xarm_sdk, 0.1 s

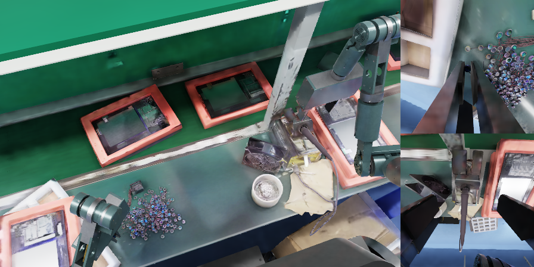R 430 -409 235, 2 1 -100, 2 -100 -1, 80. L 315 225 53, -2 0 -100, 70 -72 -2, 7. Camera 63 51 950, 48 -16 -86, -31 -95 0
right.set_servo_cartesian([429.7, -408.7, 235.2, -179.3, -1.3, 1.3])
right.set_gripper_position(850)
left.set_servo_cartesian([315.3, 224.7, 53.5, -179.1, 0.7, 44.1])
left.set_gripper_position(79)

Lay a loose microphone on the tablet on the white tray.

right.set_servo_cartesian([429.8, -408.8, 235.4, -179.3, -1.4, 1.2])
left.set_servo_cartesian([315.7, 239.1, 83.0, -177.7, 2.9, 38.1])
left.set_gripper_position(20)
